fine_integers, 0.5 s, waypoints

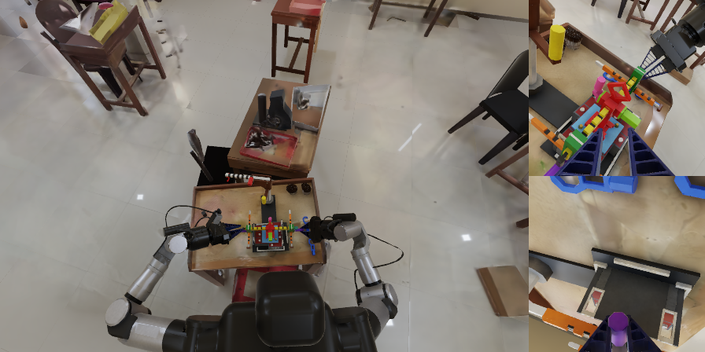R 428 -164 117, 30 52 -80, -94 1 -34, 14. L 400 130 283, 35 -86 -38, -80 -48 36, 22. Camera 51 19 1338, 50 -1 -87, -4 -100 -2
42770,-16435,11675,-18493,17004,1801,1362,39965,13017,28274,19434,-8128,9911,2241

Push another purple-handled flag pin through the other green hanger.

42793,-15797,11668,-18510,16966,1790,0,39948,13035,28272,19444,-8113,9892,2256
